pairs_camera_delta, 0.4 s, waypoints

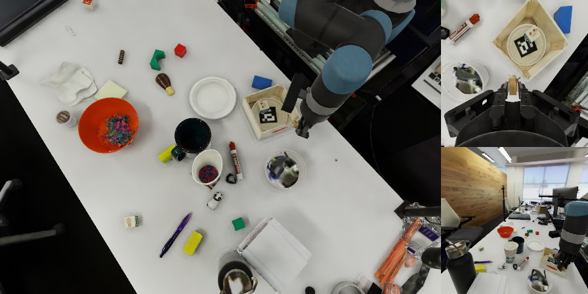R 229 -61 756, 0 29 96, 38 -89 27, 21. Camera 806, 0 -28 -96

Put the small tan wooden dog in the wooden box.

position x=-78 y=-41 z=+3 rotation rx=-0.1 ry=+8.3 rz=+28.0 grip=-20
